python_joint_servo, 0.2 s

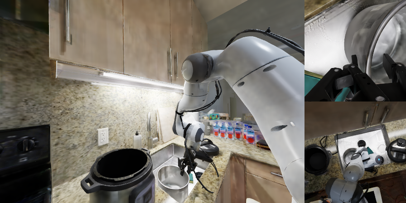R joints -18 28 -21 -130 56 139 -54, 403 -269 -30, 16 31 -94, 48 80 35, 40. Camera 117 321 436, 69 -73 1, -73 -69 -2
arm.servo_j([-0.311, 0.492, -0.362, -2.275, 0.979, 2.424, -0.945])
arm.gripper.move(0.040)

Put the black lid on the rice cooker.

arm.servo_j([-0.323, 0.483, -0.359, -2.265, 0.982, 2.410, -0.956])
